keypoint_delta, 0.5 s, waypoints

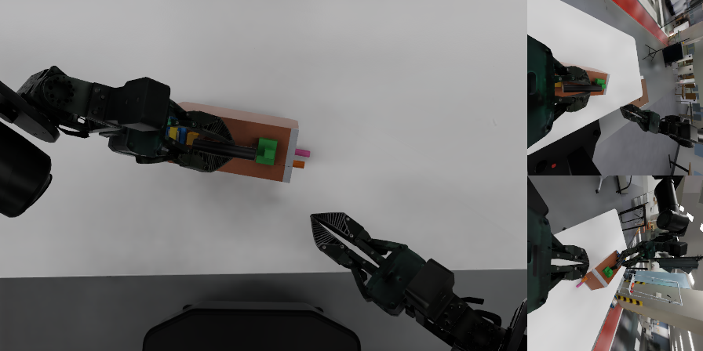R 91 664 49, -68 43 60, 66 0 75, 0. L -44 647 152, 74 67 -7, -15 6 -99, 18. Camera 843, 2 98 17, 100 -2 0

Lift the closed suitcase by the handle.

R500500500500500500500500500 L508469541496483462490499425
